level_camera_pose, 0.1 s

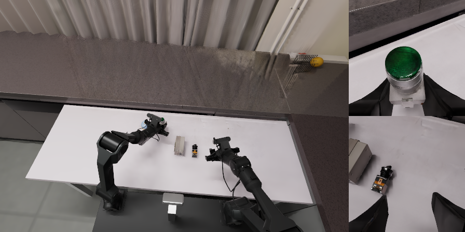R 221 841 388, -18 75 64, 96 -1 27, 47. L -50 939 596, 48 54 70, 83 0 -56, 30. Camera 1015, 2 82 57, 100 -2 0
R555710347482575564596499527047 L487735399548554570583500444030

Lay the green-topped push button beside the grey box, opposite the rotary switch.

R555710347482575564596500527047 L487735399547554570583500444000
